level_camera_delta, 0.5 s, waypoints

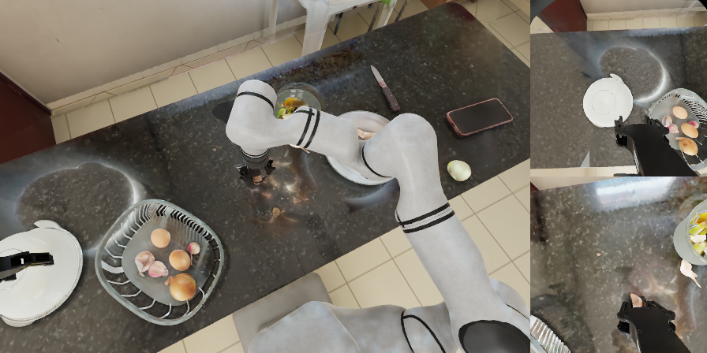R -22 631 242, -2 100 6, 96 0 29, 27. L -438 502 11, -7 100 5, 92 4 40, 61. Camera 645, 0 93 36, 100 0 0

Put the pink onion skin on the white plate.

R499501500501500500487 L500500500500500500501
